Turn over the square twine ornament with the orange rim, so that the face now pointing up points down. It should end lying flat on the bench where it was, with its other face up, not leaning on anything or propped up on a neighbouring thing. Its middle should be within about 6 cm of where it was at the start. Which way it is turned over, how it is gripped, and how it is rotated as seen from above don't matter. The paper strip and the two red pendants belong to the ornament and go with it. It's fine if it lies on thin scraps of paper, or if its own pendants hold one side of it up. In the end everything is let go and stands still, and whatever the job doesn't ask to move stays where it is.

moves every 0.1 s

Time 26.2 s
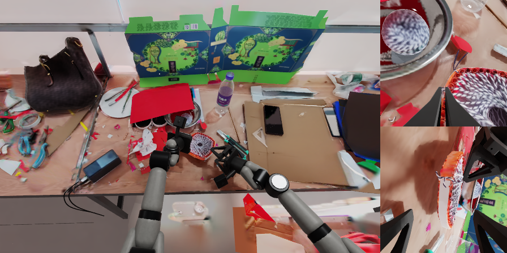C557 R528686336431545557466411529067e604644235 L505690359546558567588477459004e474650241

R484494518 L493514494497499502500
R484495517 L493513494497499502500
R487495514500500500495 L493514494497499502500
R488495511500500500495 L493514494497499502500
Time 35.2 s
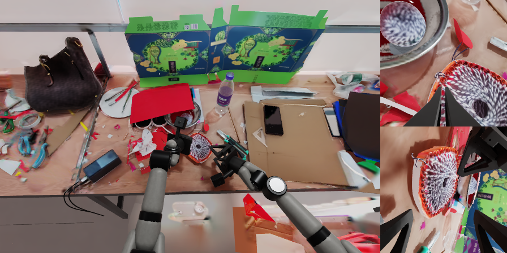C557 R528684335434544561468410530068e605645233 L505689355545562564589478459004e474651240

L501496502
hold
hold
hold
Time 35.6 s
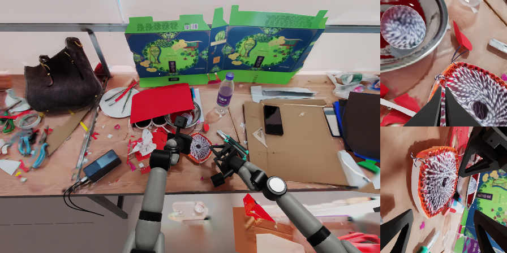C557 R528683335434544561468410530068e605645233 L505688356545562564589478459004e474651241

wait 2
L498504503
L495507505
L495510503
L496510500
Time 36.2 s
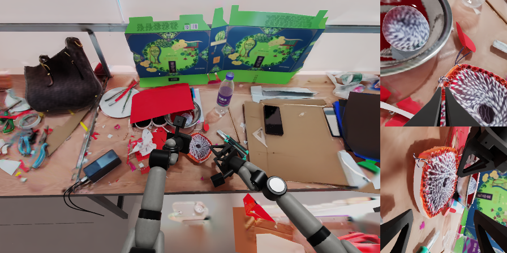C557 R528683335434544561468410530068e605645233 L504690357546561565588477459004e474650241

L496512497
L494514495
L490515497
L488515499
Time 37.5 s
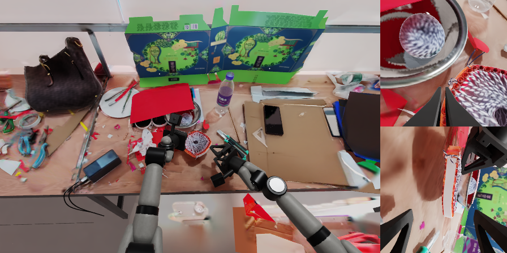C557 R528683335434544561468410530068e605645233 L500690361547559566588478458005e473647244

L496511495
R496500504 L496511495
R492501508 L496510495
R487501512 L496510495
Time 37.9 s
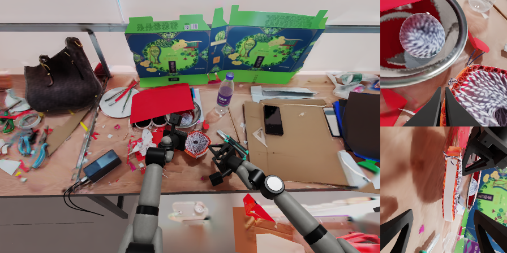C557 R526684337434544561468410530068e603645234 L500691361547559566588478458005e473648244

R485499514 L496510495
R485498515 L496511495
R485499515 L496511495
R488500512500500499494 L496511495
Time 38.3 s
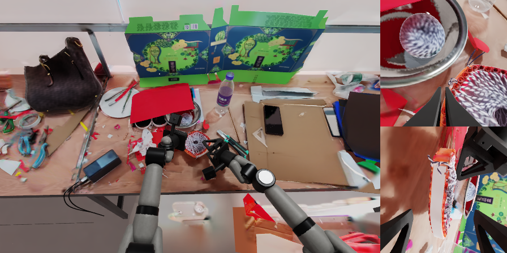C557 R520685342434544562468410530067e597646239 L500691361547559566588478458005e473648244

R490500509500500500494 L496511495
R494500506499500500479 L496510495
R497500504500500500483 L496511495
R500499503500500499473 L496511495
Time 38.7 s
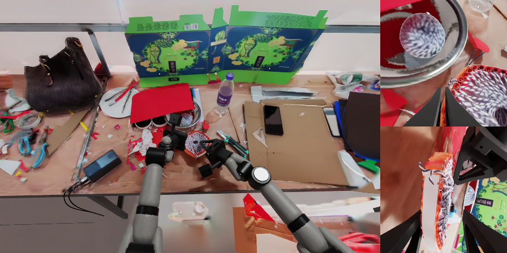C557 R518685344434544561468410530038e594646241 L500691361547559566588478458005e473648244

R501499502500500500481 L496510495
R501499501500500500491 L496511495
R501499501 L497510495
R501499502 L497510495
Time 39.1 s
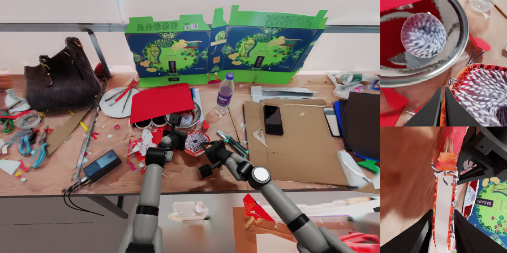C557 R518685344434544561468410530023e594646241 L500691361546559566588478458005e473648244

R501499502 L497510495
R501498501500501500486 L497510495
R500498500500500500486 L497509495
R501499500500500499489 L498497496
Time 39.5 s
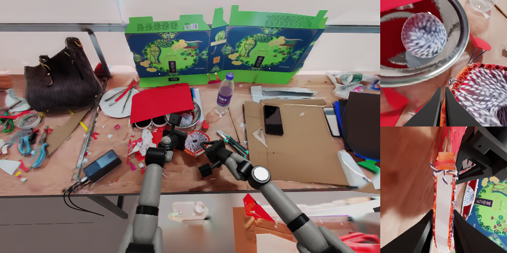C557 R517685344434544561468410530021e594646241 L500691361546559566588478458005e473648244

R501500500500500499489 L499485497
R502496500501500501489 L492472495
R503492499502500502490 L485462494
R506486495505500505490 L473457490
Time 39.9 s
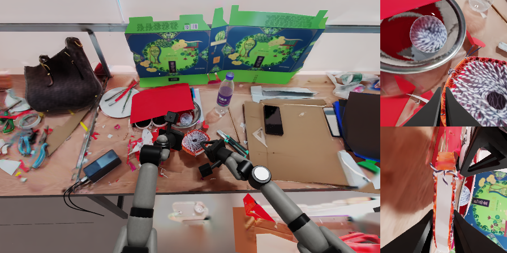C557 R517682344433540562470409527021e595646240 L495682357545562564589478459005e469649241

R511481491507501507490 L464457486
R517481487507501507490 L454462478
R520480484507501508490 L450465473
R520484488506502507490 L451471474
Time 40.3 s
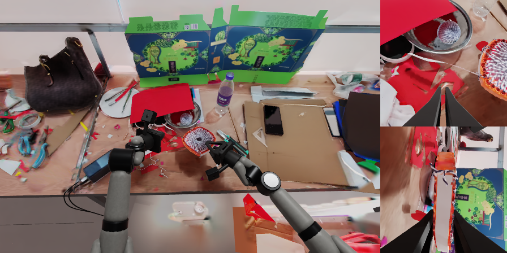C557 R522672339428526565481403517021e601647235 L476669347545562565589478460005e457649234

R516490489504502505490 L456476476
R511495493502501502490 L473483483
R508497497502501501490 L484487490
R506498500 L497491496
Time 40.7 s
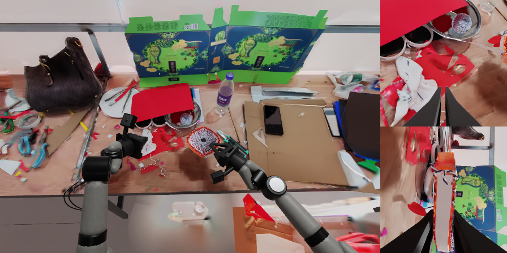C557 R525670337428521566484402514021e604647232 L464665340544562565589478460005e449648228

R503498500 L503492499
R503500500 L504491501
R503500500 L504491501
R503500500 L504491501
R503500501 L504491501
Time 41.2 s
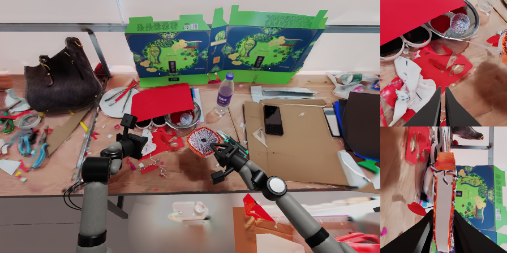C557 R525670336428521566484402514021e604647232 L465664340545562565589478460005e449648228

L502493501
L501496501
L501497501
L501498501
L501498501
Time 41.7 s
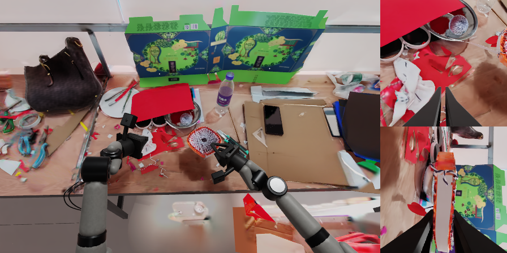C557 R525670337428521567485402514021e604647232 L465664340545561565589478459005e449648228

hold
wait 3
R499497499491502509490
R497495499482505518490
R492490497471507527490
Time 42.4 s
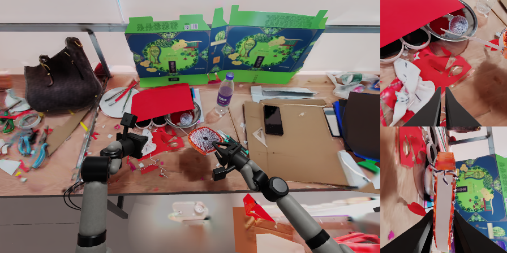C557 R526668337429521567503406533021e604649230 L465663340545561565589478459005e449648228

R487485496464509535490
R481483494462509539490
R479488493461509540490
R478493493460509541490
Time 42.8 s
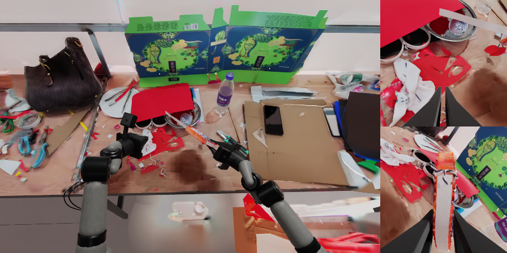C557 R521663336429522567553453571021e597656225 L465663340545561565589478459005e449648228

R478495493460509541490
R477496493460510541490
R476493494461510541490
R478494496462511541490
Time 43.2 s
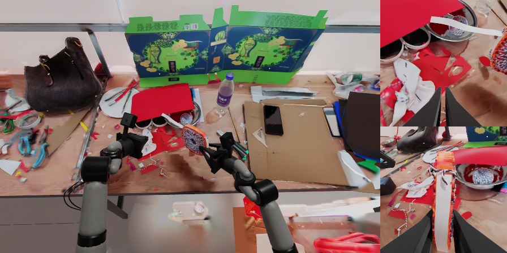C557 R514664333428524565569533564021e577665222 L465663340545561565589478459005e449648228

R479496497462512542490
R481502498462512542490
R483506499462512541490
R489508500467511536490
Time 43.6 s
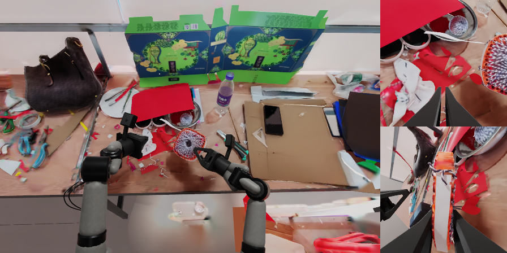C557 R509668331427524564543589515021e546664222 L465663340545561565589478459005e449648228

R491505502472509533490
R500507504480507523490
R505509505487505515490
R512510506495502508490
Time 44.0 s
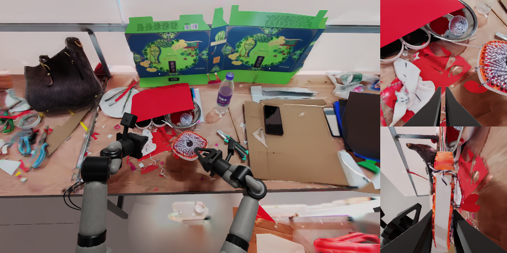C557 R511672332427520565516598488020e531656227 L465663340545561565589478459005e449648228

R517512507498500503490e518505509
R521515508498500498490e523507508
R525519508496500494490
R522522507494501491490
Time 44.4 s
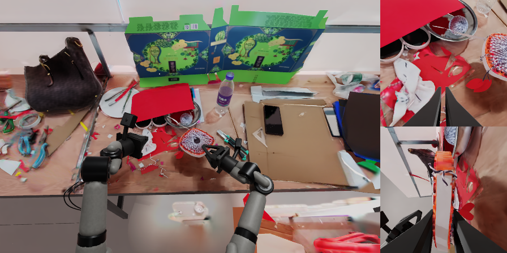C557 R518674337427520565515598487021e536656231 L465663340545561565589478459005e449648228

R518525503491500490490
R509527500489499490490
R504513505493499493490
R498500507498499495490
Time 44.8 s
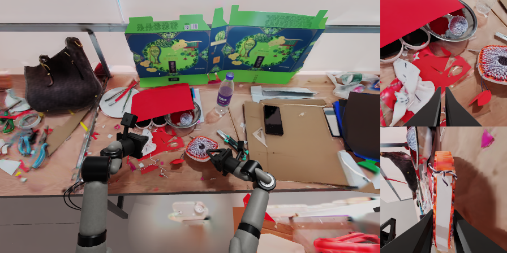C557 R523685337430539560529592474021e539655234 L465663340545561565589478459005e449648228

R499499506499500497490
R499499504
R498498503
R499498503
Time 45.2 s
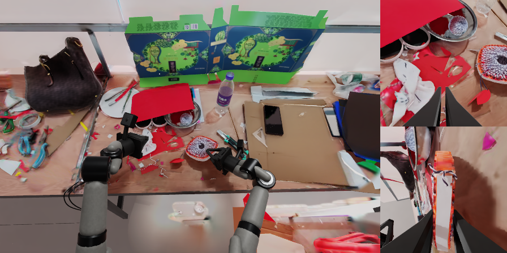C557 R523685337430540560530592474021e539655235 L465663340545561565589478459005e449648228

R500498503
R499498503
R499499503
R499499502
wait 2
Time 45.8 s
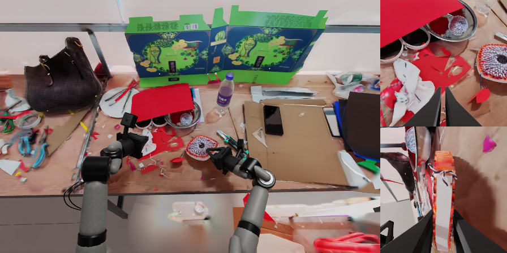C557 R523685338431540560530591473021e539654235 L465663340545561565589478459005e449648228

hold
hold
R500500500500500500523
R500499500500500500523
R499499500500500500516
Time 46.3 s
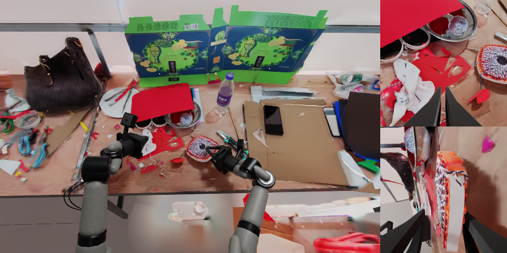C557 R523685338431541560531591473041e539654235 L465663340545561565589478459005e449648228

hold
hold
hold
hold
R501500500500500500517
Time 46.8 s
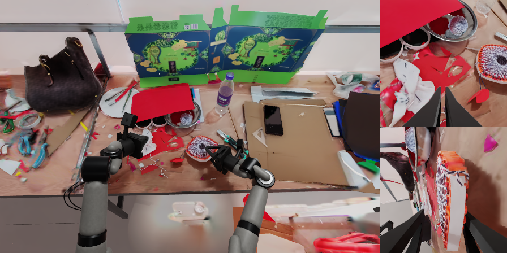C557 R522685338431541560531591473046e538654235 L465663340545561565589478459005e449648228

R501500499500500500517
R503500498500500500517
R504500496500500500509
R510500491501501499505
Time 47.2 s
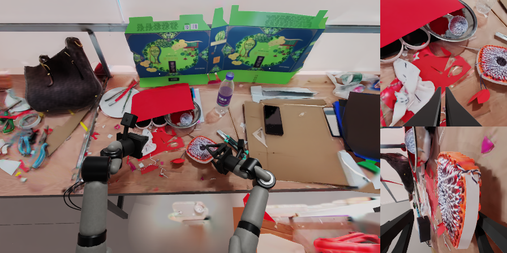C557 R524685337432541561531591473066e538655234 L465663340545561565589478459005e449648228

R513500486501502499500e490503490
R517501482502505497500e487505483
R518497481505508497500
R519492479505509496500
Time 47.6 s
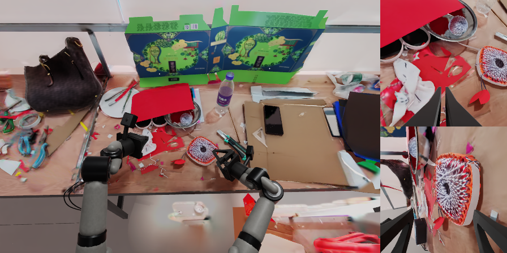C557 R531683331439541568534591475066e534657228 L465663340545561565589478459005e449648228

R512498486502506497500e489503484 Le499499500
R504501496e492497497 Le499499500
R497499501e494495503 Le499499500
R506490493503504498500
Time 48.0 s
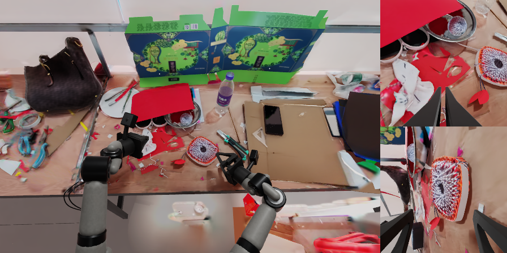C557 R534682328444542572535590475066e531657225 L466663340546561565588478459005e449648228

R507491492503504498500e492501489 Le500500500
R505500495e495499496 Le500500500
R500504498e496497501 Le500500500
hold
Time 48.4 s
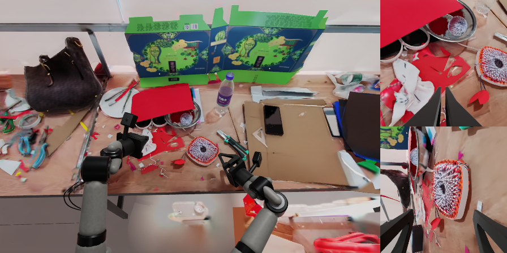C557 R536681327447542574536590475066e529657223 L466663340545561565588478459005e449648228

hold
hold
hold
hold
